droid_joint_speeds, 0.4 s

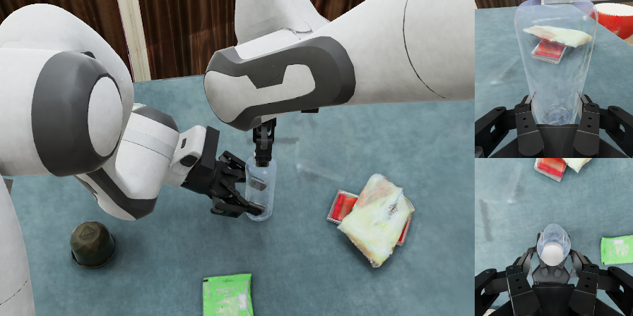R joints 20 -5 -1 -139 -1 133 75, 449 -95 205, 0 -1 -100, -98 18 0, 56. L joints -10 34 -10 -122 -75 123 104, 445 -89 53, -23 -83 -50, -97 26 2, 49. Camera -99 39 887, 61 -10 -79, -16 -99 0

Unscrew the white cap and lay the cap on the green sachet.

[0.00, 0.02, 0.00, -0.01, 0.00, 0.03, 0.00, 0.34, 0.00, -0.01, 0.00, -0.01, 0.00, 0.00, 0.00, 0.65]
